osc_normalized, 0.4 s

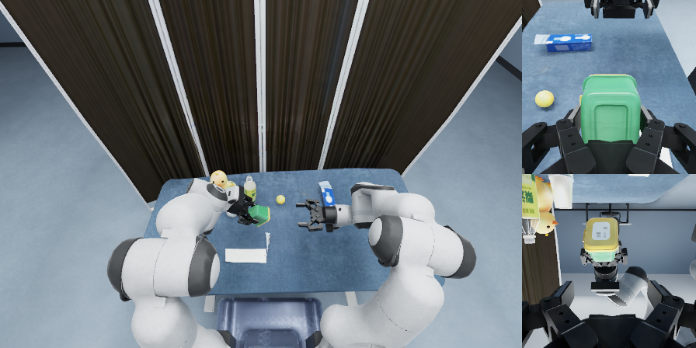R 469 -118 242, 2 100 0, -100 2 -1, 85. L 489 65 212, 2 -75 -66, -100 -1 -2, 63. Camera -62 24 1168, 63 2 -77, 1 -100 -2

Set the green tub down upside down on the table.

[0.002, -0.003, 0.000, 0.000, 0.000, 0.000, -1.00, 0.050, 0.095, -0.219, 0.702, -0.001, -0.002, 0.45]
